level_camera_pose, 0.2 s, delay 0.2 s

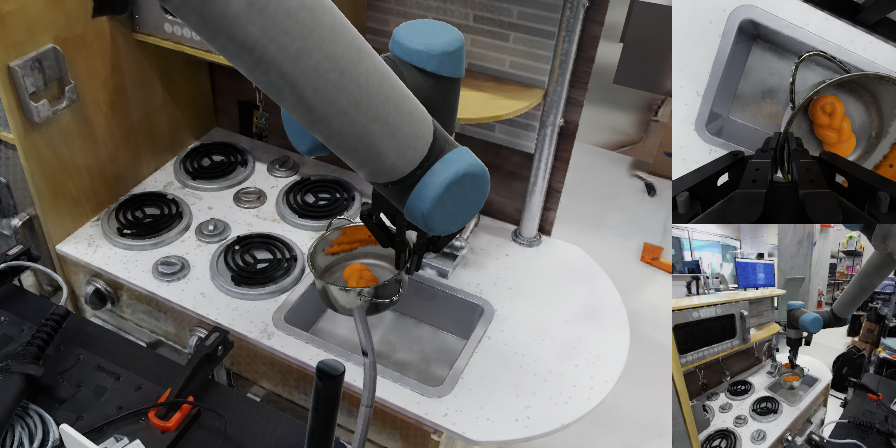R 91 612 679, -1 100 -1, -99 -1 13, 6. Camera 701, 0 63 77, 100 0 0
R523653420499600499401499513006

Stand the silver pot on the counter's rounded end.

R527653417499600500401499513000
